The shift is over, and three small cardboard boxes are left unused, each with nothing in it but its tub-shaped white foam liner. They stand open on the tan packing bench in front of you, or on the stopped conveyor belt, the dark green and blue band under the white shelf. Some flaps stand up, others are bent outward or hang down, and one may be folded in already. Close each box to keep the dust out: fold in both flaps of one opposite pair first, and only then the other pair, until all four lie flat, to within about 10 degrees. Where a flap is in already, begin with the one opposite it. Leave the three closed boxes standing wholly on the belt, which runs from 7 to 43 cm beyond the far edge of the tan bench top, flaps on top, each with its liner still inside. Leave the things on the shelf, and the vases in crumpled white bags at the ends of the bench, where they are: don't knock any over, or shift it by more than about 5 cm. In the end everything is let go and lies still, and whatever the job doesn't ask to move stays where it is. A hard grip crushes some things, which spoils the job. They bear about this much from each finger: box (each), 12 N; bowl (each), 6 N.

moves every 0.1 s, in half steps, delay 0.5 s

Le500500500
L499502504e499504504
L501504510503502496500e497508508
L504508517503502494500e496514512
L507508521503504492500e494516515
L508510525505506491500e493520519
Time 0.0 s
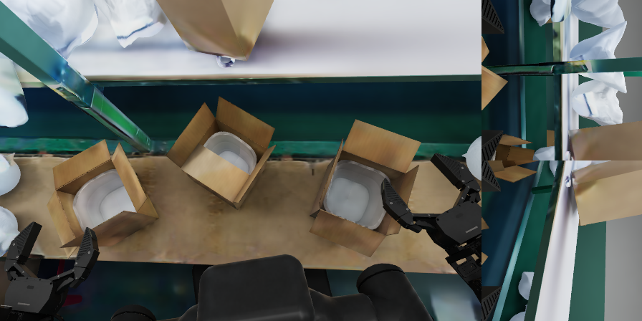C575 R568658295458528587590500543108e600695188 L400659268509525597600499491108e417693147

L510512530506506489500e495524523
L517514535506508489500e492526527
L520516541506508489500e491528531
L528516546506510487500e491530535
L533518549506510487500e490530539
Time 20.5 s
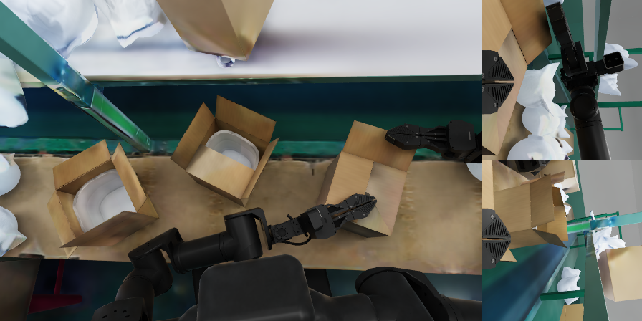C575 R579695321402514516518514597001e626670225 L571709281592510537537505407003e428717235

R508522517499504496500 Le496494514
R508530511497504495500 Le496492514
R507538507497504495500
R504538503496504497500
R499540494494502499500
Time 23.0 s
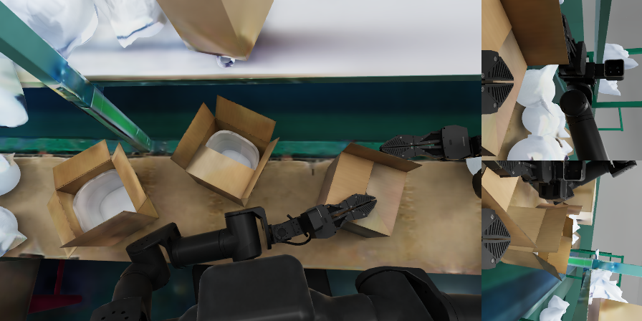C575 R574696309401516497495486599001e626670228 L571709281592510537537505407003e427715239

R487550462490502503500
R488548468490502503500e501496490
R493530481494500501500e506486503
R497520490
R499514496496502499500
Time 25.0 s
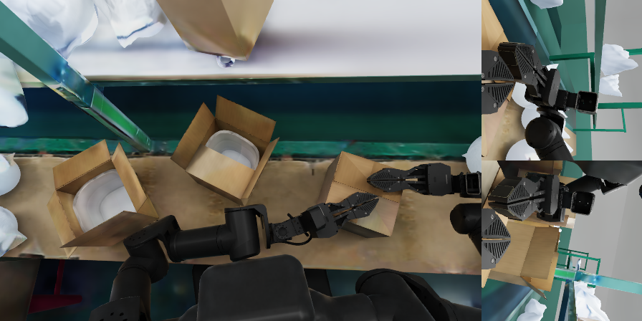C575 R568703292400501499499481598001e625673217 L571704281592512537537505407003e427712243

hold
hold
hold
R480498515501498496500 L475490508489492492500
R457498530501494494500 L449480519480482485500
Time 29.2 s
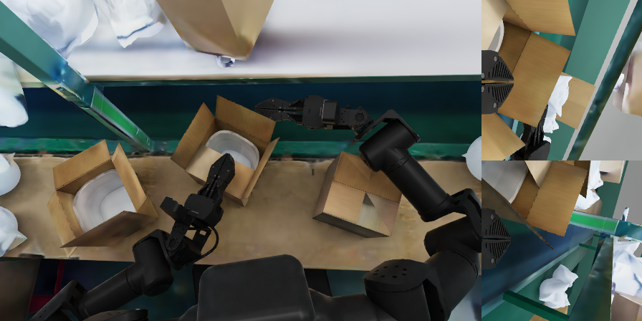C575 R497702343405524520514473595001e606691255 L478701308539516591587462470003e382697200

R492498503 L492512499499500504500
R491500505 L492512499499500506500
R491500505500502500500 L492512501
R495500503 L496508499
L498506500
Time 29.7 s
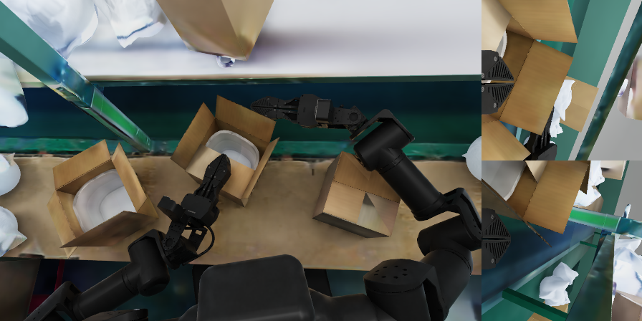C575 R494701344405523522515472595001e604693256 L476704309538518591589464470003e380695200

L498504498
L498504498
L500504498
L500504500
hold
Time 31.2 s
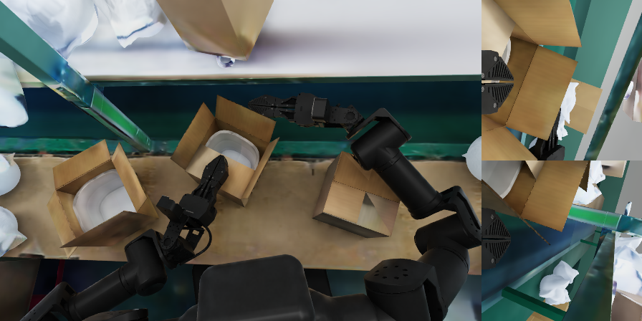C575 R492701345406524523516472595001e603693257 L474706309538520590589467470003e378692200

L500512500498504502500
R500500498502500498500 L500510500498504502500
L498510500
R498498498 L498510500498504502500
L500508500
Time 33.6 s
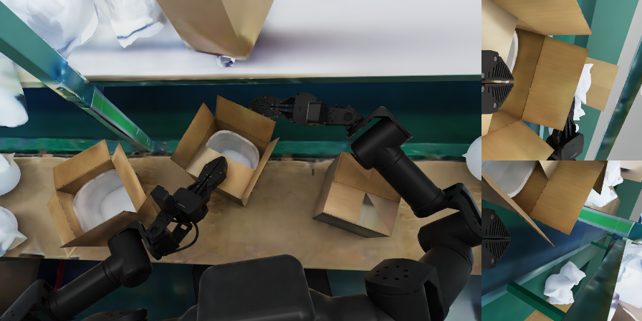C575 R493702345408530525512462592001e604691258 L474709308552525582584469456003e373684202

R473476452506478485500
R471484447505476482500
R469494447501476480500
R471500451501480480500
R474504458501482482500
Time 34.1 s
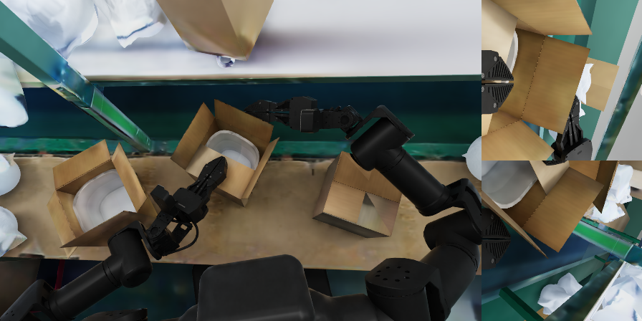C575 R489699338409538519500454589001e606688260 L474709308552525582584469456003e373684202

R477514460501484480500
R481520467501486478500
R481522467501486478500
R480522469501486478500
R482534469504486474500
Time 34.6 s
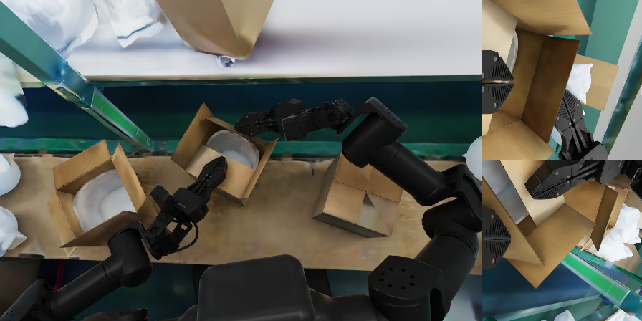C575 R483698327415553504476455586001e603684267 L474709308552525582584469456003e373684202

R484540473504488472500
R489530478503492482500
R492514487501496492500e485506508
R497508493
R497504495
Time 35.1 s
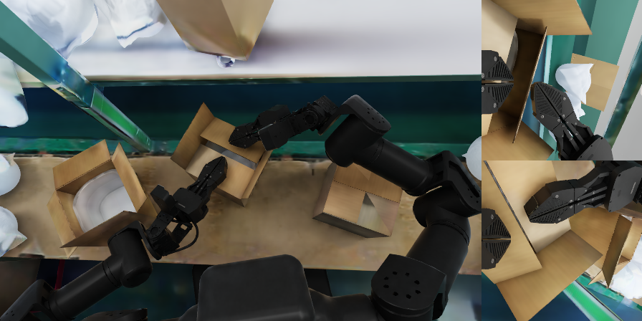C575 R480705320428569496458461582001e598681274 L474709308552525582584469456003e373684202

R499504496
R499476496506496499500 L498474500
R499450496514494500500 L498444500
R498456500512496502500 L502448500
R502482502 L506464501506502499500
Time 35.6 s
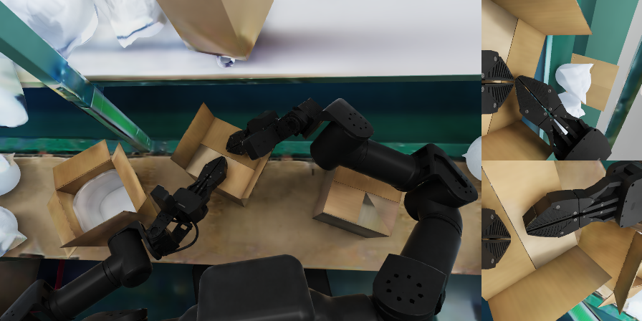C575 R478710317436577495451464579001e594681278 L474709308552525582584469456003e373684202

L502486500
L502486500
L502488500
L504486501
L502488500
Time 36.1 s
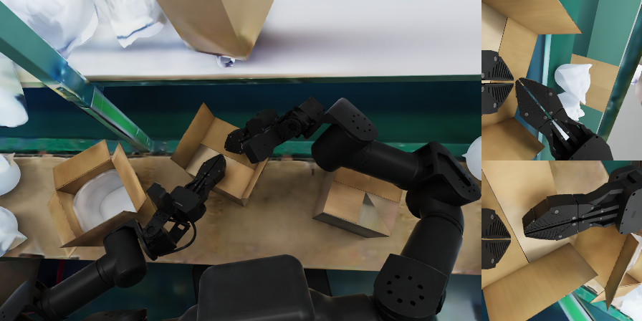C575 R478704316436577498449459576001e594679279 L474704308552526581585469457003e371681203

L502492500
hold
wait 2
R507492495502498500500 L475498492500496514500
R514484490506496503500 L450496483500492526500
R518480488508494503500 L443496478502492531500
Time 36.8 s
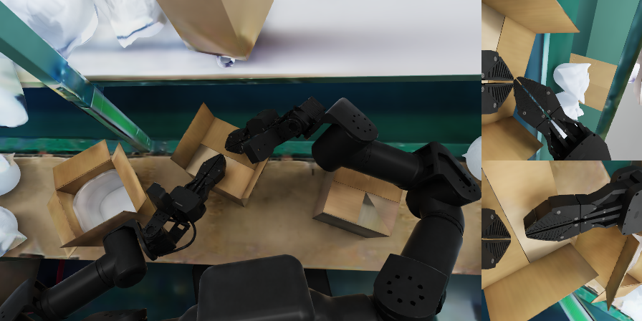C575 R478704316436577498449459576001e595679278 L474703308552526582584469456003e371679203

R518482486508494503500 L443498476500494530500
R518480486508494501500 L441498475499492532500
R518480486508494501500 L441498475499492532500
R518480486508494501500 L451500479498496530500
R520482489510494501500 L452504485496500530500
R518482488510494501500 L453500489498502530500
R518480488508496501500 L453500489498502530500
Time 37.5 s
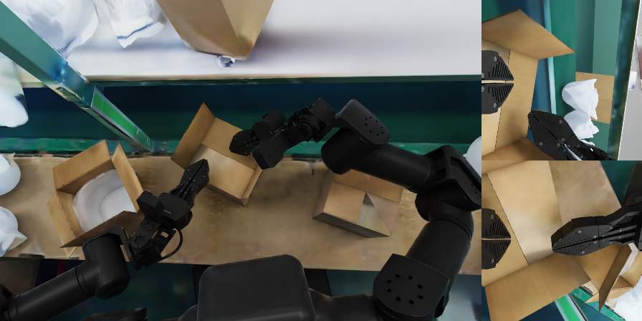C575 R482700314435576500446455571001e599677276 L461702304539535585592490462003e365660202

R518480486508496501500 L454502493498502528500
R518480488510494501500 L454504499497502524500
R520484487510494499500 L458500514497504518500
R520486487508494497500 L462494527500504514500
R531484478513492494500 L468488540500512512500
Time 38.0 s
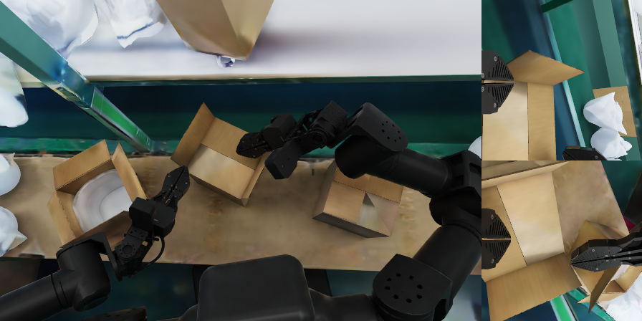C575 R487695311435576502443449564001e605674273 L448702300527546585592515463003e366635201

R542484472518490490500 L479486546499520510500e507480507
R547484470518490488500 L476484551501520510500
R545484470518490488500 L479488549499520510500
R538492475514492490500 L482492542499514510500
R529502482507496491500 L487492534501510510500
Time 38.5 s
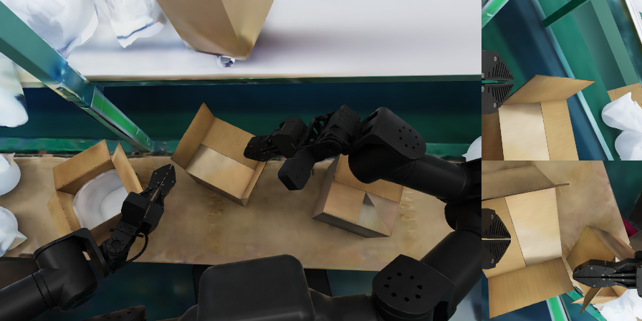C575 R492690307435576506439444557001e610669269 L439702302523552582586529458003e369622199

R522514485501498492500e513490482 L498498528501510508500
R521520483499496494500 L497500532503508508500
R512536484495498495500 L514502546503514508500
R504548486492500499500 L530504559503518508500
R500542488492500501500 L525502548503514507500
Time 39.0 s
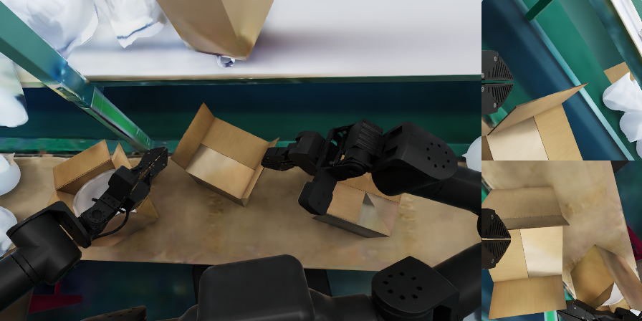C575 R502687301442581512430443544001e619660261 L435698313532555577575535444003e370620203

R497536493494500501500 L527508540502512502500
R492532499495502503500 L532510543504514503500
R481518503499500508500 L535508521497516495500
R474502510504498513500 L535502495490516486500
R463492517508498517500 L533490484490514482500e492520499
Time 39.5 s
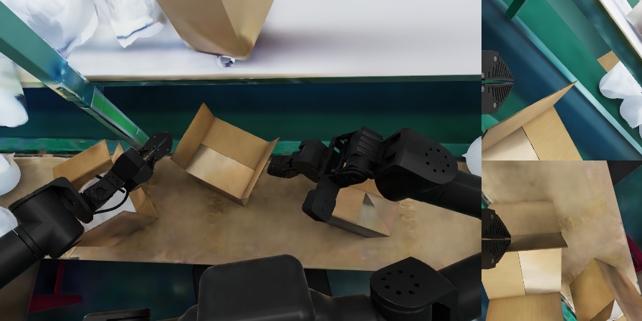C575 R505694297445583509428447544001e621658258 L439698323537556574564542436003e369624212

R459492518508498517500 L537484481491516480500e492520499
R459494516508498517500 L546486478492520483500
R463498517506500515500 L550492477492520485500
R465506515504500513500e483540506 L550504475492520489500
R465508515506498515500e481544505 L546512476493520493500
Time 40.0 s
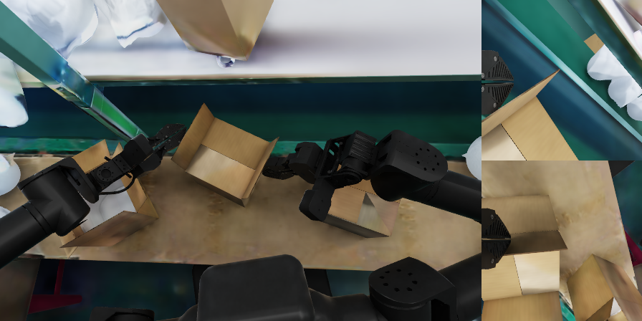C575 R501698298439579509431442544001e621661257 L448698327550555567557538427003e371623223

R457522518506498517500 L546528474492526497500
R450538525508498517500 L548542473492534499500
R455556518508494511500 L539554479492534501500
R468562510509492505500 L526558486493530503500
R483546504504494501500 L513542492495518503500
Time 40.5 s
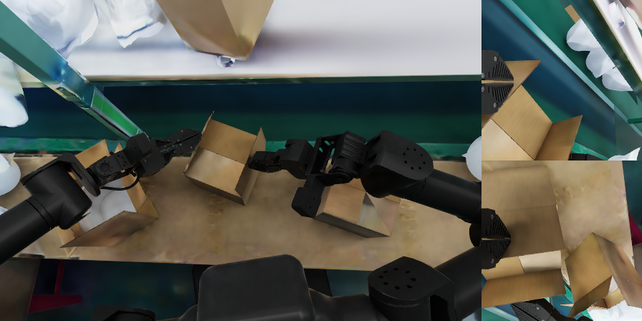C575 R492697303430570514439431538001e618668259 L460696321568552552547525415003e371626226

R494532499502496498500 L505530497496508501500
R498526500504494499500 L502526498498508500500
R498520500 L500524498498506500500
R498516500502498498500 L498520500
R498510500 L498512500
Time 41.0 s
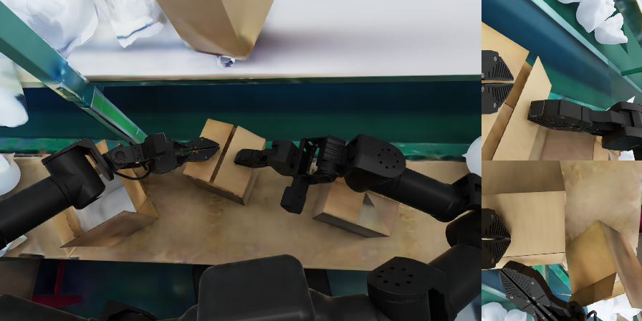C575 R483706308423561517445422529001e612678260 L470705316579554530522521405003e377627240

R498506498 L498508500
R498488498506496501500 L498492500502504498500
R498472498514492502500 L498478500505508495500
R498460502518490503500 L498468502507508493500
R499458504520490503500 L497466504507506493500
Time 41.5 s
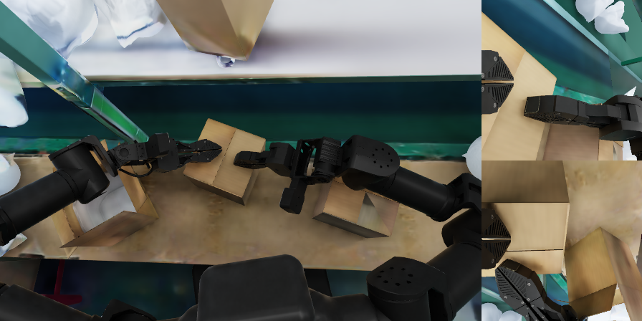C575 R482711308423561516443422525001e611680260 L471709316581554525517519403003e378630244

R499472504512494502500 L497478504503504494500
R500490502 L497492504
hold
hold
hold
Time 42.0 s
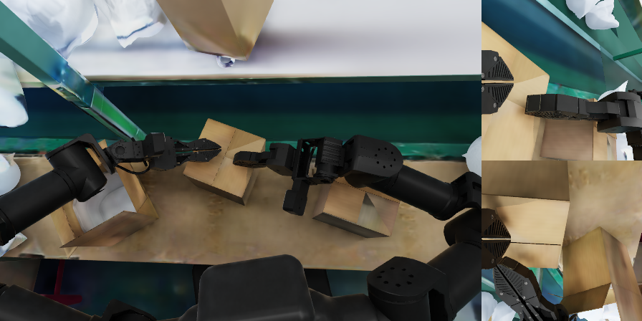C575 R482706308421559517443419514001e612679261 L471705315584550522513522403003e378630243

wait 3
L498494502502500498500e497502495
L489478506509500495500e488510484
L473460508519502493500e476520468
L456442510528502490500e468530453
L436432509534502491500e462538438
L417430502539500494500e462546424
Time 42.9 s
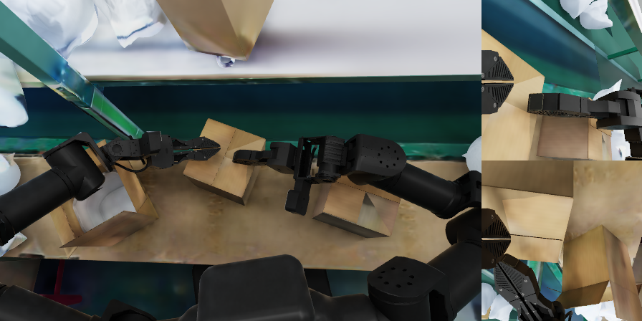C575 R482704308421558518443419510001e612677261 L471703315585548522512523403003e377631242

L396436495545498496500e464554412
L376448480546496503500e470558401
L359466468545492509500e477560390
L351484454542488516500e488560385
L345508441537484524500e499558381
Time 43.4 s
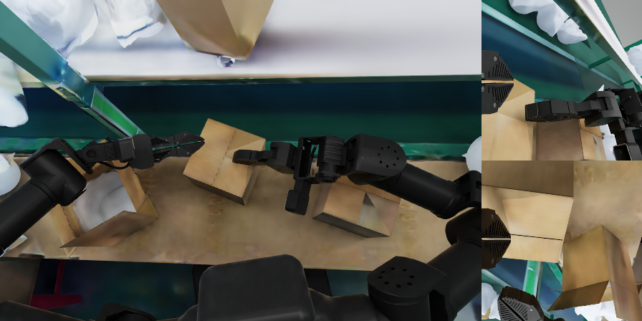C575 R482704308421558518443419510001e612678261 L460690316588537529512543410003e370638231

L345528429530482529500e511554382
L350544418522480531500e520550388
L359550413516478531500e529546395
L374556409508478529500e534536406
L394558410502480527500e536530420
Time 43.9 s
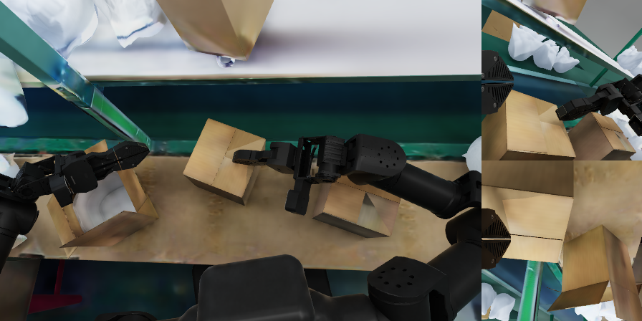C575 R482704308421558518443419510001e612678261 L427682307584530546509575435003e365653205

L415550419499484524500e533522436
L438538437497488518500e527516453
L465522463499492510500e516508474
L486508486e505502491
hold
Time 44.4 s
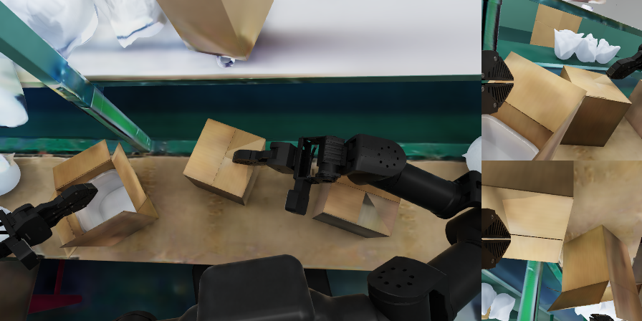C575 R482704308421558518443419510001e612678261 L391696285564543564496584447003e370664179

hold
hold
hold
R490494501497500504500e495504503
R465480505488504512500e481512518
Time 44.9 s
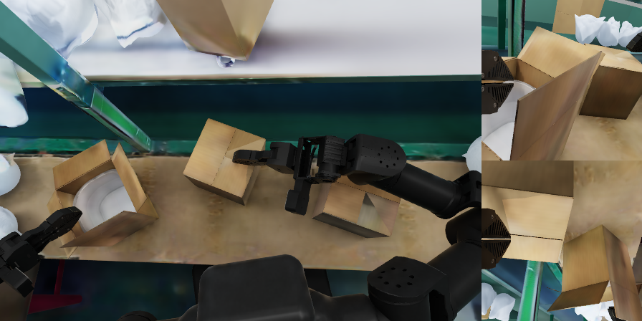C575 R482704308421558518443419510001e612678262 L380703274554550567492583445003e375667169

R430466510477508521500e461520535
R402458510466510525500e440524554
R378458503460508525500e420520567
R366468491459506516500e406510577
R364484476459504506500e396494580
R370504461462500497500e394478578
R389524454469498488500e399468568
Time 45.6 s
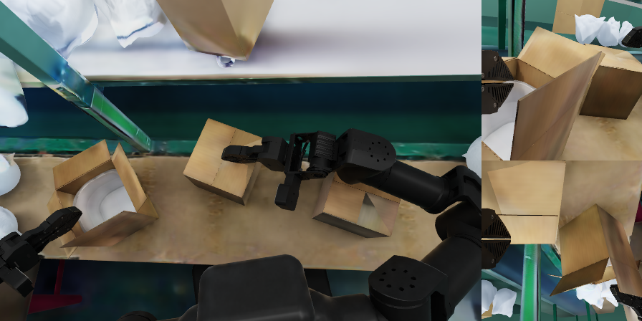C575 R472699310416551515452415523001e606680266 L380702274554550567492583445003e375667169

R414538453480498483500e411464554
R441538461488500482500e432466539
R469528475494500487500e456476522
R487510492499500494500e482488510
R498504502
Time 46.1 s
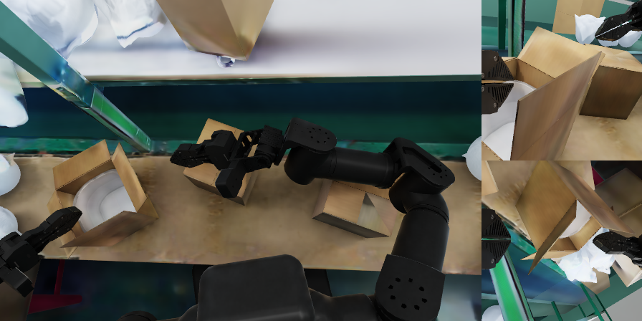C575 R441695305412548501461427556001e583680284 L380702274554550567492583445003e375667169

hold
hold
hold
R480508499493504503500 L486510500506494501500
R464512497489506506500 L472516500510490499500
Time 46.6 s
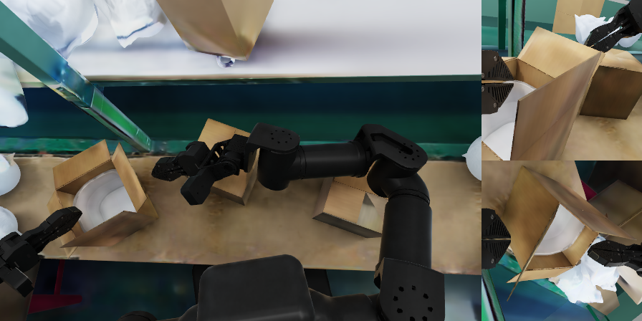C575 R430701298417556496454436562001e570675291 L380702274554550567492583445003e375668169

R461514492489506506500 L468516499510488499500
R468512495491506505500 L474512500508490499500
R474510496493504505500 L482508501506492499500
R482508497493502503500 L488506502504494501500
R490506499 L494508501
R492500499500500502500 L496510501
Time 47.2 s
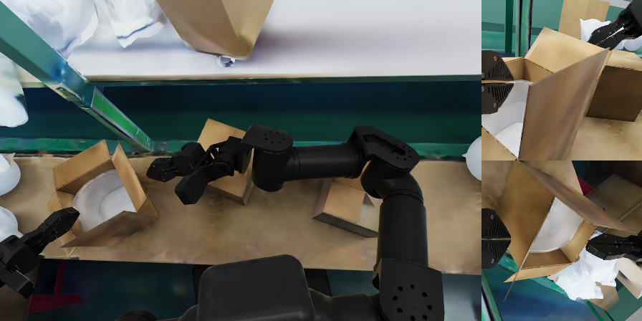C575 R425703298416554496457438566001e567677291 L377705273551548572493585448003e377670168

R494500499 L498512502
R496502497500500502500 L500512502502500500500
R496502499 L500510500
R496502499 L500510500
R496502499500500502500 L498510502502498500500
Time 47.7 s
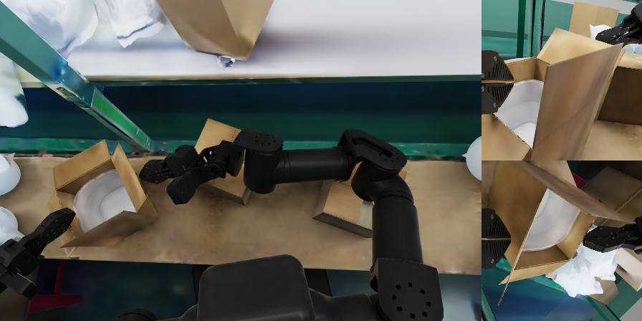C575 R420704297415552496460440569001e563680290 L373707274547545576496587451003e378673168

L500506502
L500504498
L500506498
L500504498
L500504498
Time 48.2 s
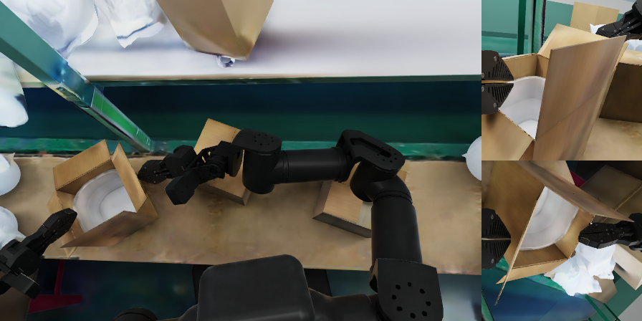C575 R419704297414551496461439569001e562680290 L373709274547544577495588452003e378675168

L500504498
L500504500
L500504500
R502502500 L500504498
R502504502 L500504498
R502504502502498502500 L500504500
R502502502501498504500 L500504500
R492492497499498506500 L500504498
R481482489501498508500
R472470482501496510500
R469466479501496510500
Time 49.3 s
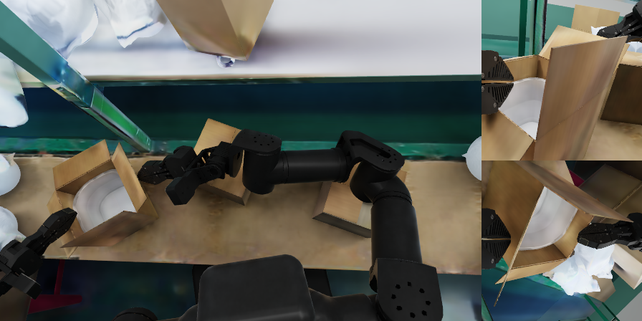C575 R419704297413550495461439569001e562681290 L373709274546543578496588453003e379676168

R463466476500496512500
R457470474500496512500
R456482471499496508500
R454488469499496506500
R454496467499496506500
